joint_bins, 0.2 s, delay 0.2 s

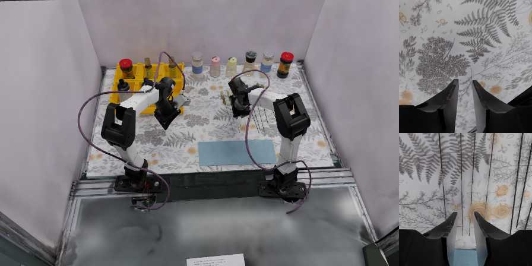R joints 31 100 69 -31 13 16, 350 -128 68, 51 4 -86, 19 -98 7, 21. L joints -21 83 64 -58 7 29, 244 208 104, 16 -19 -97, -76 -65 0, 18. Camera -593 17 1155, 61 3 -79, 4 -100 0

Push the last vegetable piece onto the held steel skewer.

127 124 122 147 130 125 61 128 128 128 128 128 128 54
